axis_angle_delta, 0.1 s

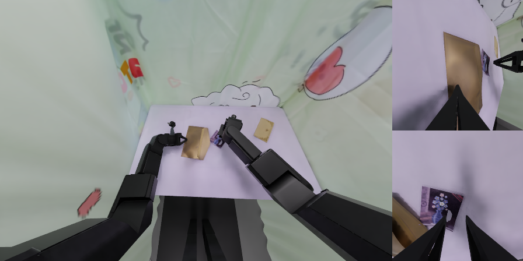R 505 -149 43, 8 -6 -99, -37 -93 2, 37. L 505 92 20, 31 -73 -61, -22 -68 70, 0. Base. Camera 218 27 629, 50 0 -87, 0 -100 0

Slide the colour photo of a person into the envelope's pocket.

right position: -0.8 0.6 -1.1; rotation: 0.74 0.58 -0.34 2.1; gripper: 3.7
left position: 0.0 0.2 -0.2; rotation: 0.68 0.56 0.47 0.7
base: 0.0 0.0 0.0
